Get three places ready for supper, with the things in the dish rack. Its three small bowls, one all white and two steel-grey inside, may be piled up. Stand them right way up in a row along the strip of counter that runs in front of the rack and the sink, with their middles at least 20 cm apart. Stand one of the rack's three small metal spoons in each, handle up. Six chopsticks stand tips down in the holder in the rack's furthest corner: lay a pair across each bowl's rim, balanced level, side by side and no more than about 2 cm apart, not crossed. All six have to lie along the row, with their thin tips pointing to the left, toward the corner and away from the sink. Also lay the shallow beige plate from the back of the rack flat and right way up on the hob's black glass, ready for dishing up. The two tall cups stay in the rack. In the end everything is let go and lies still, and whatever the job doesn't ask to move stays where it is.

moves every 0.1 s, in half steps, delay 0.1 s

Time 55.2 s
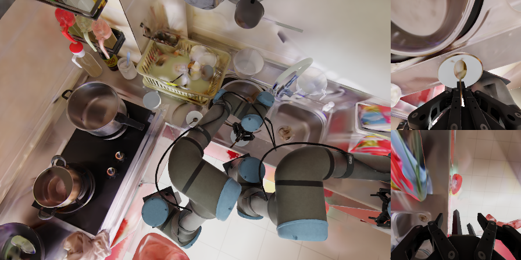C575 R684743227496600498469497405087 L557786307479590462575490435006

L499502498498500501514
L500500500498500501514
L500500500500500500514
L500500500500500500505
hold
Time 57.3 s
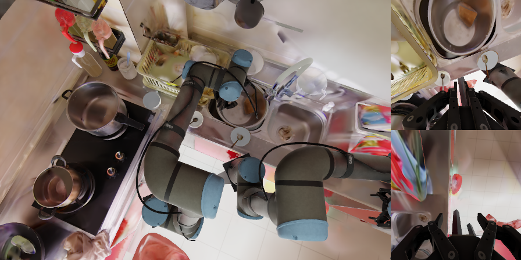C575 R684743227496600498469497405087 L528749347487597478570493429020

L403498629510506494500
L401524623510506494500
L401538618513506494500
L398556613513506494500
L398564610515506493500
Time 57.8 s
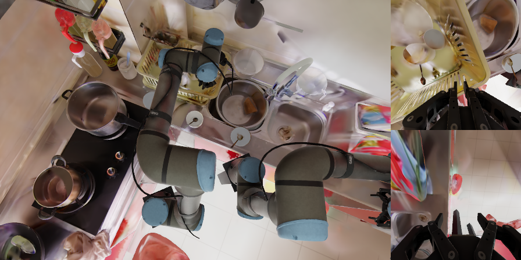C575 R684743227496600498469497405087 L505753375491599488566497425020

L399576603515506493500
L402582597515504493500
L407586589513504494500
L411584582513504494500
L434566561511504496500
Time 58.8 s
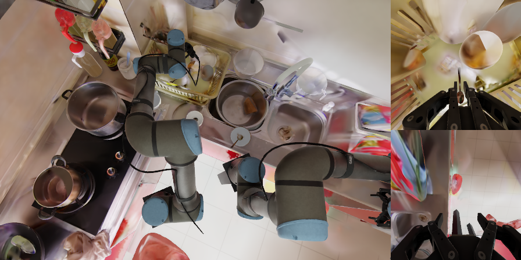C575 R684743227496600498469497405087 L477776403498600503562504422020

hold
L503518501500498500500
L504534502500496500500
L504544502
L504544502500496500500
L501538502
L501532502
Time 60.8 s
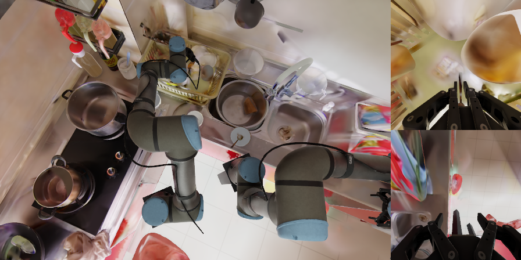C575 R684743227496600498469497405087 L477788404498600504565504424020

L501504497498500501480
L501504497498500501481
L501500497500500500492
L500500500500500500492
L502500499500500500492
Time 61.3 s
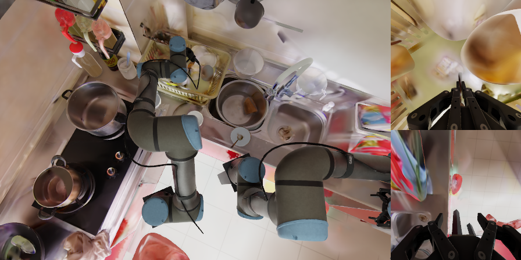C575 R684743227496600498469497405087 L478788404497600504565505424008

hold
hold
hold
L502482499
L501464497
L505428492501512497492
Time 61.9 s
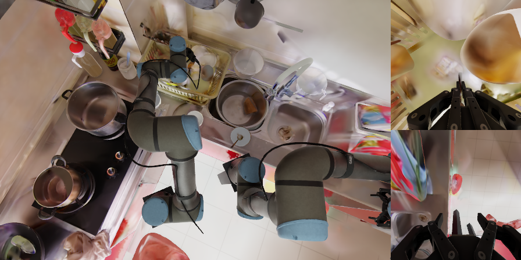C575 R684743227496600498469497405087 L478786403497600502565504424008

L507406489504524495492
L510380478505550490492
L510368466505568485492
L498370450500580484492
L487380440497580483492
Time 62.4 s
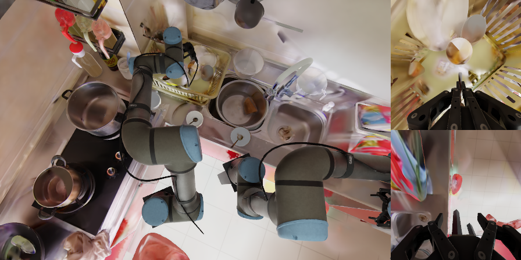C575 R684743227496600498469497405087 L479764398506600504536502407008

L467398429492580484492
L454410420490580483492
L433434408483578484492
L418446400480576486492
L410474398478576487492
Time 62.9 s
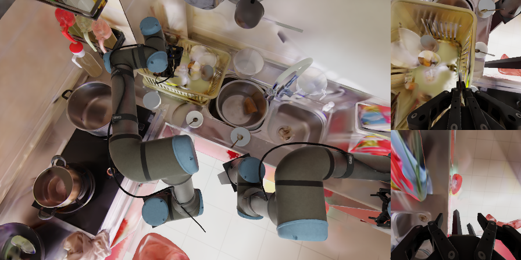C575 R684743227496600498469497405087 L468744377517597483467490406008

L408490401478578487492
L417522412481578484492
L422540421483578480492
L434570437488578477492
L439588446490578476492
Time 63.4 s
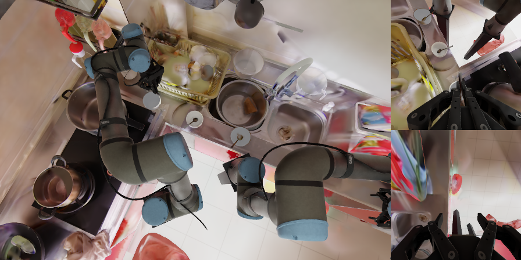C575 R684743227496600498469497405087 L449749357512591460417487446008

L453608461493574474492
L459614471495570473492
L474592483497552479492
L481564488498536485492
L491528496499516494492
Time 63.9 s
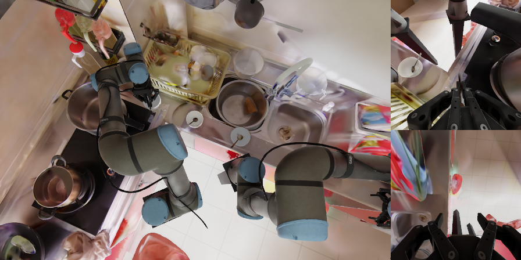C575 R684743227496600498469497405087 L441771351507587452400503491008

L495512499501506497492
hold
hold
hold
hold
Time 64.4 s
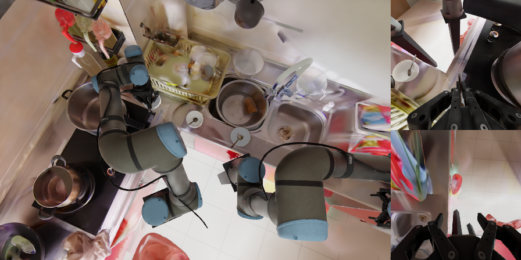C575 R684743227496600498469497405087 L440773351506587452400504494008

L499512503502502499492
L499528503501504497492
L500540500
L499542498499504498492
L499534498
L500528500
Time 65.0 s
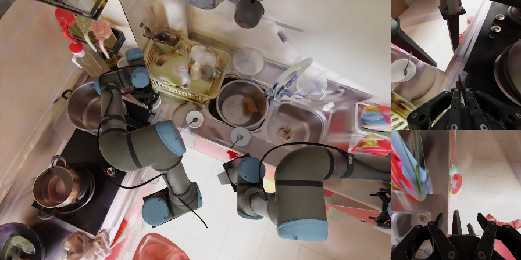C575 R684743227496600498469497405087 L440780351506588452400505497008

L502514499
L502508499
L502502499500500500514
L500502500500500500512
L500502500500500500512
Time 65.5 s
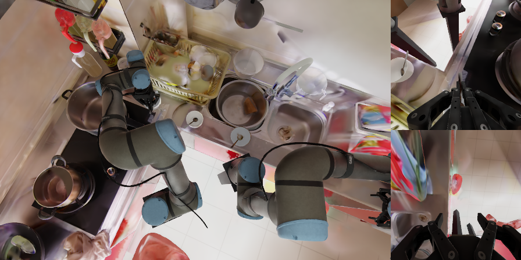C575 R684743227496600498469497405087 L440782351506587452400505497017

hold
hold
hold
L499482503
L500464507
L502438515507496500500
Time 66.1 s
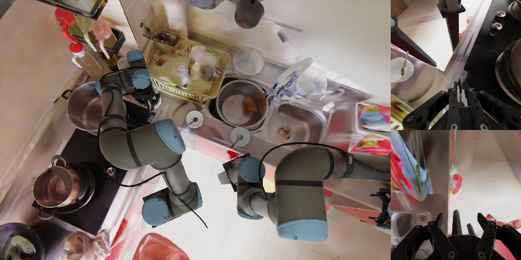C575 R684743227496600498469497405087 L440779351506587452400505497020

L505426523515492502500
L515420536536480509500
L521422546552470513500
L532418560568460515500
L537414569573456517500
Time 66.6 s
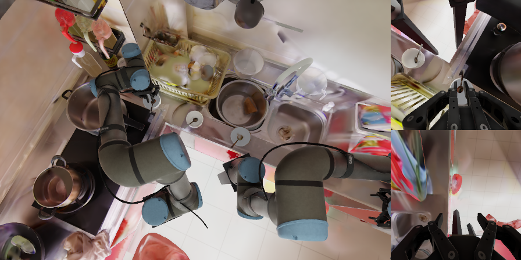C575 R684743227496600498469497405087 L443762360506598481402502481020

L544416576576454517500
L549422578576452517500
L556432585574452518500
L558438589572450519500
L561444594572452519500
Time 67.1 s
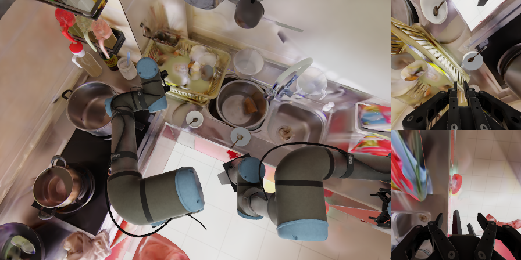C575 R684743227496600498469497405087 L455745380487591539415510448020

L561448597574452518500
L557448599573452521500
L554448598573450521500
L549446597571454520500
L546450591567458518500
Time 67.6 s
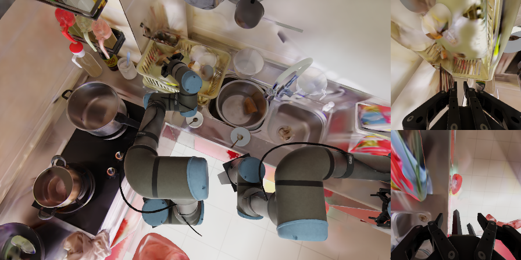C575 R684743227496600498469497405087 L468733402452551571436535432020

L531462567550470514500
L522476548534478510500
L508490521515490505500
L505496509505496501500
hold
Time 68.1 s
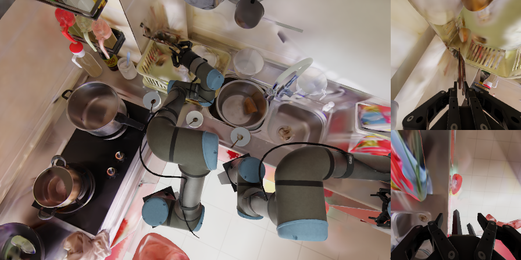C575 R684743227496600498469497405087 L472727412437529573444547432020

hold
hold
hold
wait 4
L488504512
L478508522498500501500
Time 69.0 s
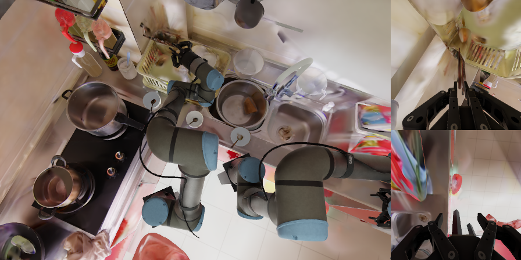C575 R684743227496600498469497405087 L472727412438529573444548433020

L472512531
L476514531
L479514527
L479512524
L488510514
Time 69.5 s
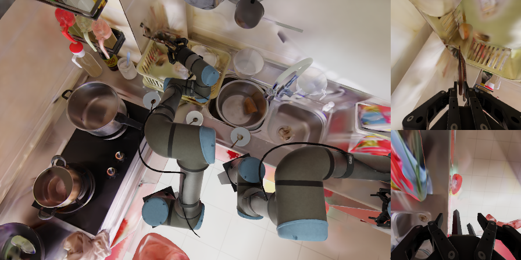C575 R684743227496600498469497405087 L466729419438529572443547432020

L495506508
L501504502498500501480
L501502502498500501480
L501502502498500501480
L501502502500500500490
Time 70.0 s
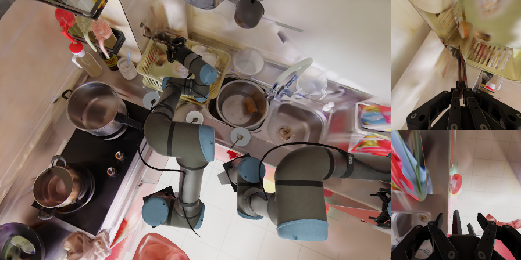C575 R684743227496600498469497405087 L466730420437529572443547432010

L500502500500500500490
L500502500500500500490
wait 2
L498484492
L493468485
L484424465
L475392454
L470368443
L471368445498502501490
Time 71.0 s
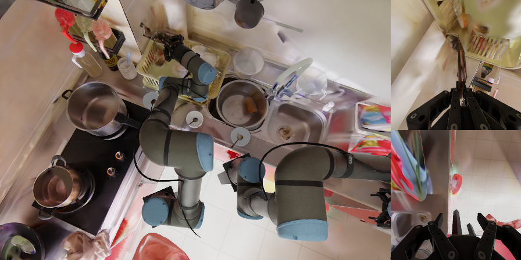C575 R684743227496600498469497405087 L462714412437530572443546432010

L487390452491510508490
L504414460485516514490
L531442467469532526490
L545452466460542534490
L561464458450554542490
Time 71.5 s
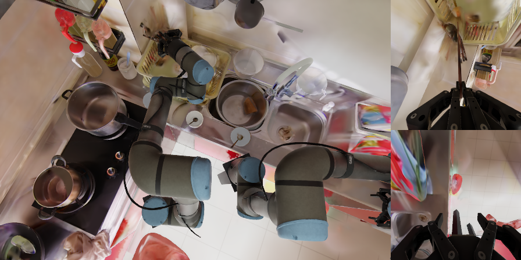C575 R684743227496600498469497405087 L465696403447535577426525437010

L565472449449556543490
L572486433447560544490
L577498423448560541490
L581518406449562540490
L584532395451562539490
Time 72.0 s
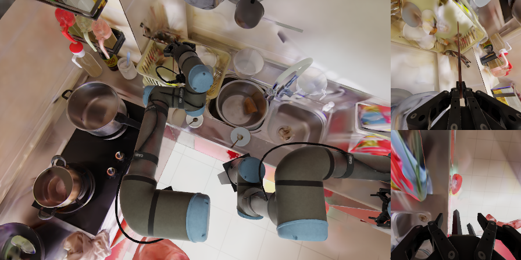C575 R684743227496600498469497405087 L482695388469554578405477479010

L584548384452562536490
L585556381455562534490
L580570381455562534490
L578578385455562534490
L570594395453562538490
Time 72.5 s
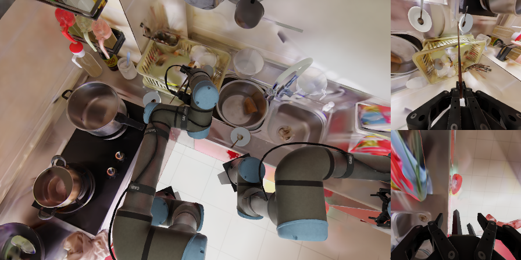C575 R684743227496600498469497405087 L501710362487576564420454538010

L565604402454564540490
L554620416455564541490
L549628426456564543490
L536638443457564545490
L529642452458566546490
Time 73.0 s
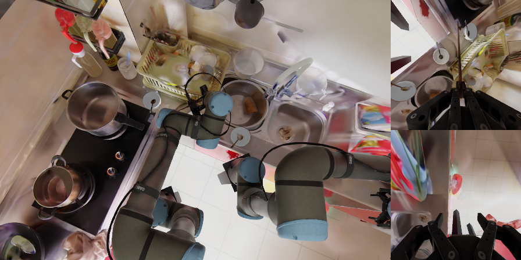C575 R684743227496600498469497405087 L514737343485591539469458585010

L525646459457566545490
L525646459456566547490
L523640460459562544490
L522632463462558542490
L517598474474542530490
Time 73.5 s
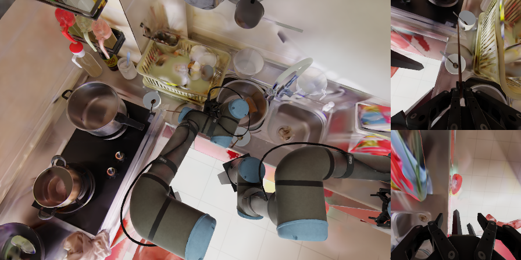C575 R684743227496600498469497405087 L520770334467592520526489596010

L512570481482530520490
L506528494494514509490
L502510499498506504490
hold
hold
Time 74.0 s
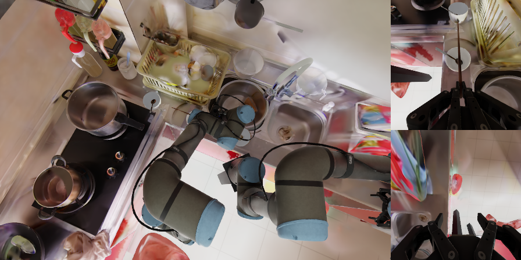C575 R684743227496600498469497405087 L521779331460590517539500592010

hold
L500510500
L498520501
L497530499500502500490
L497530499
L497524499
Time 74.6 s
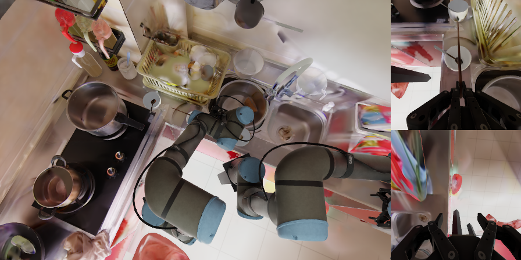C575 R684743227496600498469497405087 L521783331461590518540499592010

L498518501
L498508501
L497504499
L499500498500500500514
L500500500500500500506
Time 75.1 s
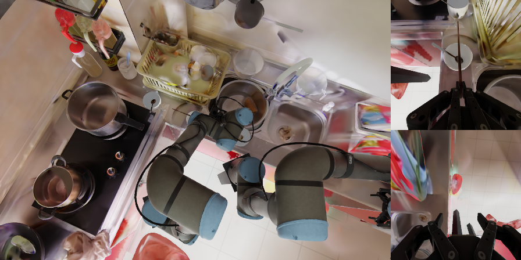C575 R684743227496600498469497405087 L521786331461590518540500592010

L500498500500500500506
hold
hold
hold
hold
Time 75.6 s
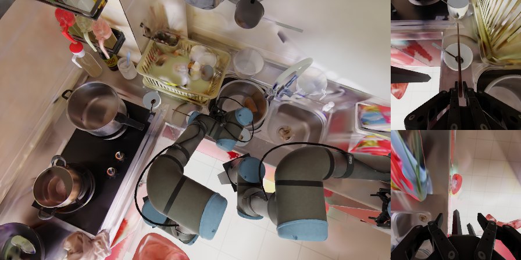C575 R684743227496600498469497405087 L521786331461590518540500592016

L501480502
L501460502
L496426516509482488500
L492408528517464478500
L484386551528442465500
L481378561534434459500
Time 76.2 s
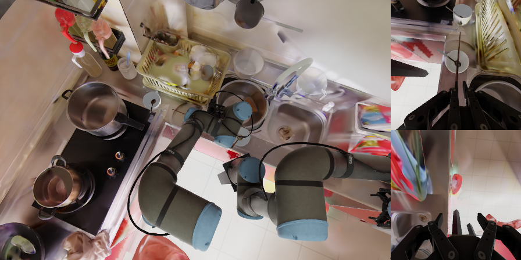C575 R684743227496600498469497405087 L520772335466592519526490596016

L470384574539428456500
L466396579541428456500
L457416587542428458500
L452428590545430459500
L446448593546430460500
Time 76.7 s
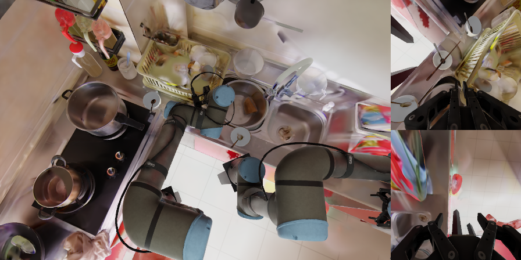C575 R684743227496600498469497405087 L511746354485592537458460582016

L445460594547430462500
L442468593547430462500
L439472593547430462500
L439472593549430461505
L439474593549430461505
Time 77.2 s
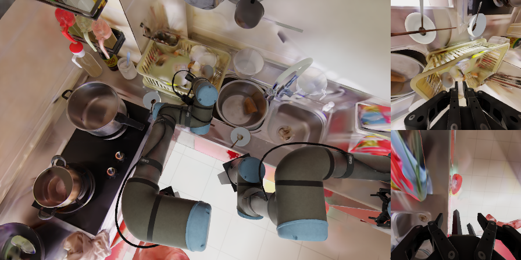C575 R684743227496600498469497405087 L498737376483576562413459527016

L437476594549432461506
L436476595551434460500
L435480593552436459500
L434484589553438456500
L434488584555442455500
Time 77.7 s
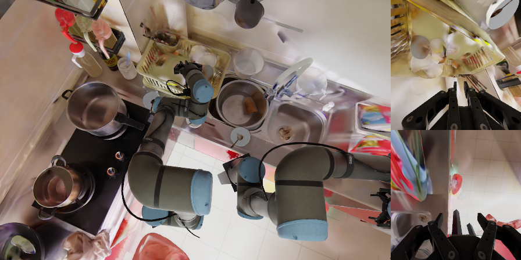C575 R684743227496600498469497405087 L483732397467555577406492466022

L435490581558442456500
L437496573557446459500
L441498568555448460500
L456502547541464471500
L470502535529474478500
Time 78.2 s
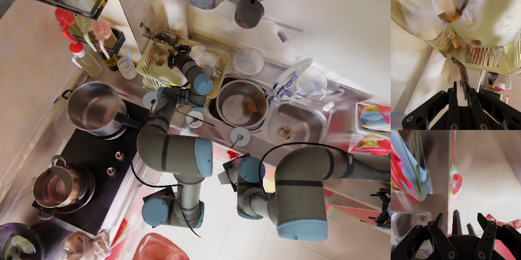C575 R684743227496600498469497405087 L469730413449534579433541439022

L486504515513490490500
L494504509504496495500
hold
L500504500
hold
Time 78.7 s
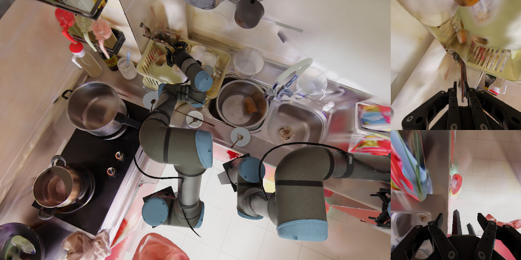C575 R684743227496600498469497405087 L468730415447532578437547438022

hold
L492506510
L482510520
L477514528
L480516529498500501500
L483516526
L485514525
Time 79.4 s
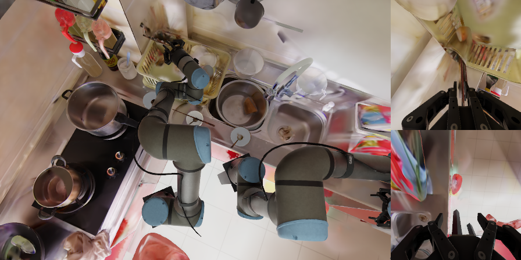C575 R684743227496600498469497405087 L464732420447533578437546438022

L490510515
L497506507
L500504500499500498478
L500504500500500500478
L500504500500500500479
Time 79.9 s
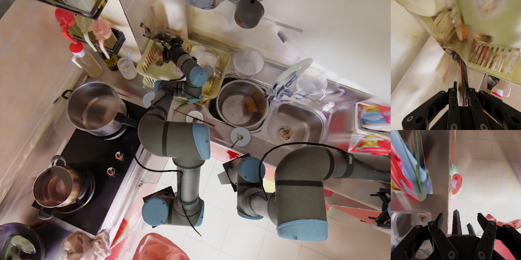C575 R684743227496600498469497405087 L463733422447533578437546437007

L498500501500500500493
L500500500499500498493
L500500500500500500493
hold
hold
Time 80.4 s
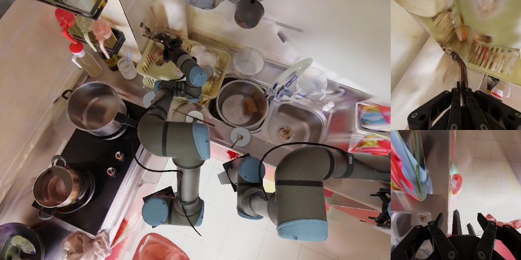C575 R684743227496600498469497405087 L462733422447533578437546438007

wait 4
L498482492
L492464484
L483420464
L474388450
L473364439
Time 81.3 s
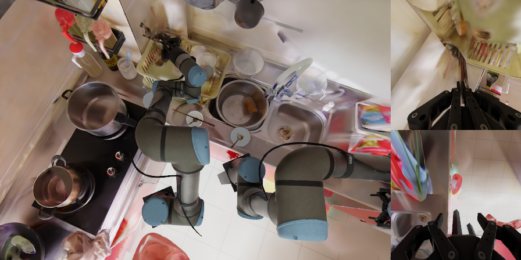C575 R684743227496600498469497405087 L460722417447533578437546437007

L473364437498502501493
L494394440488512512493
L515424444479520520493
L546452442462536534493
L560458433453544542493
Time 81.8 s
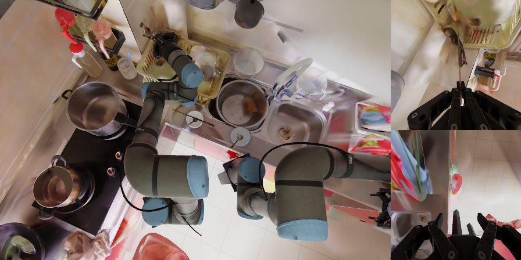C575 R684743227496600498469497405087 L461701403452537579426531440007

L571468424447554551493
L572476419449556552493
L573492412449560552493
L571504408451560551493
L568526403451562551493
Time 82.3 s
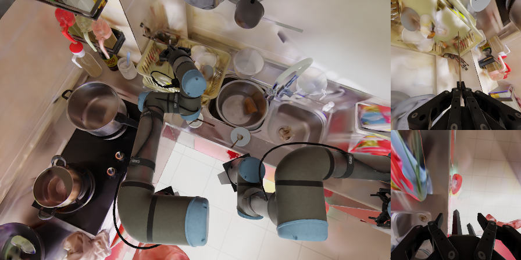C575 R684743227496600498469497405087 L475697387468553578405481474007

L566540400453564550493
L562562397453568547493
L562574397455568546493
L559594401454568544493
L560602406452568545493
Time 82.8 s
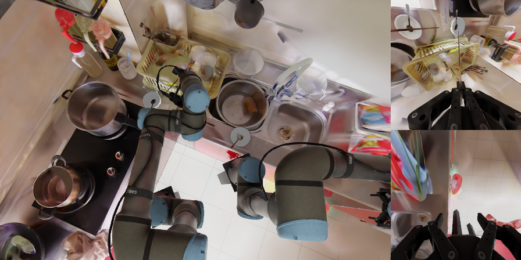C575 R684743227496600498469497405087 L492712362483574565426447542007

L556616415452566545493
L556622419452566548493
L553632429452564548493
L552636436449564547493
L550638439449562547493
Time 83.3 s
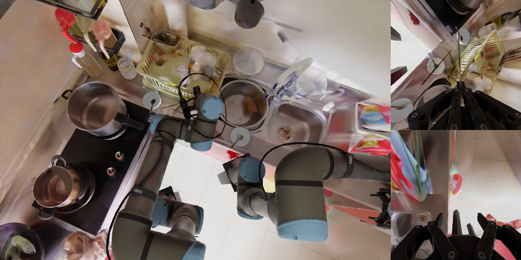C575 R684743227496600498469497405087 L505741344481589541481456588007

L548638441448562550493
L548632443452560548493
L547630446454558544493
L535596460466542530493
L524566474476528522493
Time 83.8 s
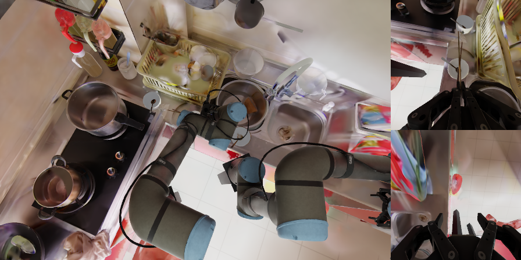C575 R684743227496600498469497405087 L515772331462591519534494594007

L510526489490512511493
L507512496496506505493
hold
hold
hold
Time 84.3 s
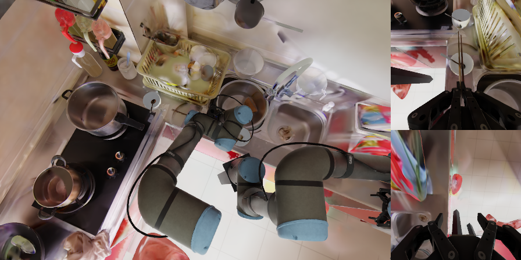C575 R684743227496600498469497405087 L517775329459590517539500592007

hold
L498510501
L498522501
L500532500
L500532500501502502493
L500526500
L500520500
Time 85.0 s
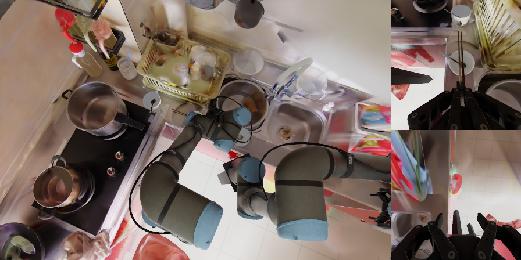C575 R684743227496600498469497405087 L517781330459589518540499592007

L500510500
L499504498
L500500500500500500514
L502500499500500500506
L502500499500500500506
